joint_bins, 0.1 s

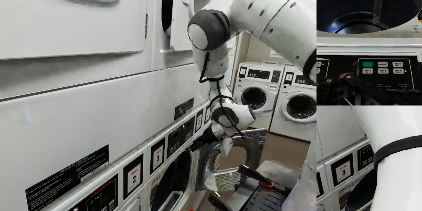R joints 6 59 -37 -122 132 120 -147, 513 -255 994, 69 14 -71, -20 98 0, 83. Camera 30 525 1505, 64 -70 -32, -72 -69 6

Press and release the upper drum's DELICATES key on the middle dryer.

128 128 128 128 128 128 128 254
